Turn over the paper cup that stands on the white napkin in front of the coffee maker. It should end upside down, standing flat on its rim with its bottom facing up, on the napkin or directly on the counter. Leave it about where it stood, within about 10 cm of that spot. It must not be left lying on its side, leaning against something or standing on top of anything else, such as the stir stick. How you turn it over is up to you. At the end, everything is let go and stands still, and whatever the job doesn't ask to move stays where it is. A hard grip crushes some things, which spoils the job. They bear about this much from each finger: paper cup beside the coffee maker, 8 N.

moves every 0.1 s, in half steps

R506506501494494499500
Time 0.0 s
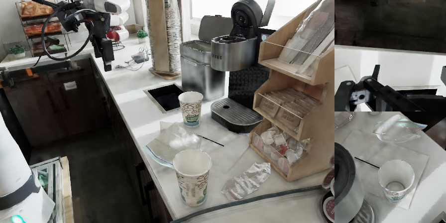C530 R441552419486597521452475584089e360474329

R511512502489490498500
R525526504473476495500
R540538507460462491500
R557550514443444490500
R569558520431432492500
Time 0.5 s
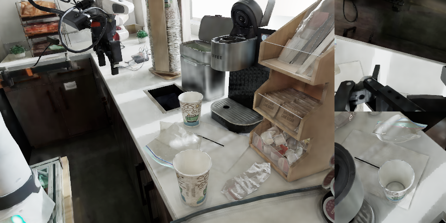C530 R446558418492600499436495577089e367471337

R582568526419418492500
R594574534413410494500
R603580540408402497500
R608582545404398497500
R611582551404394497500
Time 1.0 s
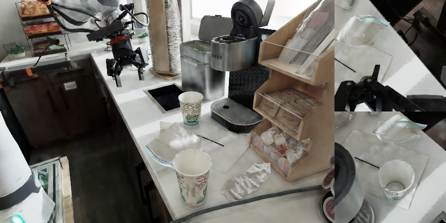C530 R462573420518583448407532518089e393469361

R612582555404392497500
R608578557406394497500
R604572558408398495500
R594564558415404493500
R586558557423410492500
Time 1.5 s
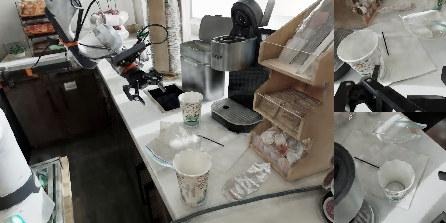C530 R481589428564546438424523439089e412479383

R572548550433422492500
R562540539441432490500
R546524528456450492500
R533512522466462494500
R519498517479478496500
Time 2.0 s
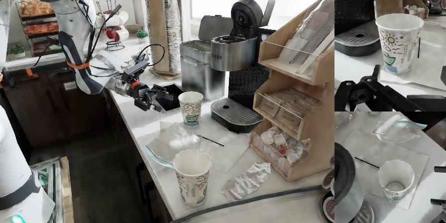C530 R491598434585528455453503412089e418486391

R510488512487486496500
R506486509493492495500
R503486508495494497500
R503486506495496497500
R505486505495496497500
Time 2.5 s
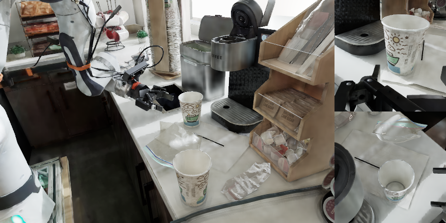C530 R492598435587526457456500410089e418487392

R503488504
R502488502
R502490500
R500492500
R500494498
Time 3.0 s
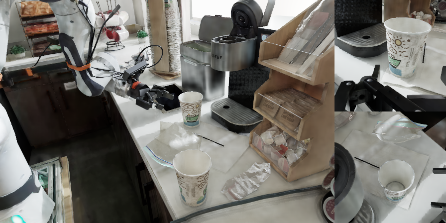C530 R492597436587524458457499410089e417487392

R500496498
hold
hold
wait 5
R521508490
R541516482
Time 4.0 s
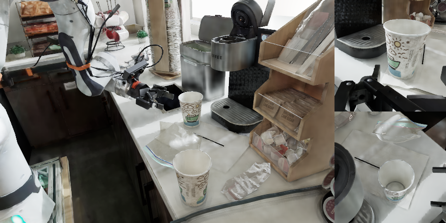C530 R493596435588523458457499410089e417486392

R568528471
R585540464
R589550463
R587554464505500505500
R570550473505500505500
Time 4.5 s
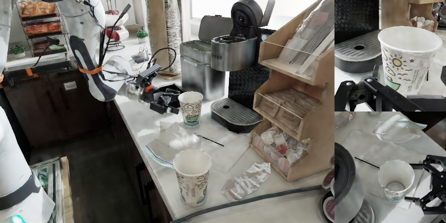C530 R507598426588521457456498410089e421487390

R558546481507500505500
R541542492507500505500
R531538500507500503500
R522534508507500503500
R516534511507498503500
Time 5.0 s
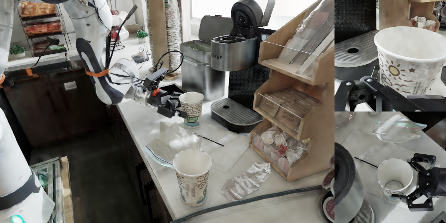C530 R513600422588521457456497410089e424488389

R512532512509500502500
R512532512509500504500
R512532512509500504500
R512532510509500504500
R512526508507500503500
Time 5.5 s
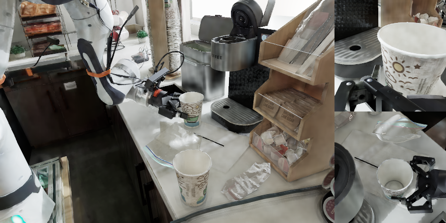C530 R513602423588523458457499410089e425489389

R507520505
R503512504
R501504504
R499498504
R498496502
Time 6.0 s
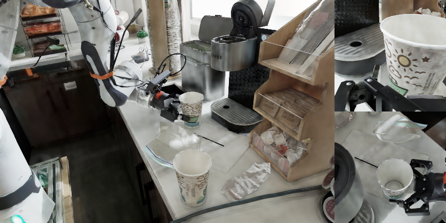C530 R515605424587525458457500410089e426490390

R496496501
R496496501
R496496499
R498496498
R497496496
R497496496
R497496496
R497496496
R497496496
R497496496
R497496496
R498496498
R500494498
R500494498
R500496498
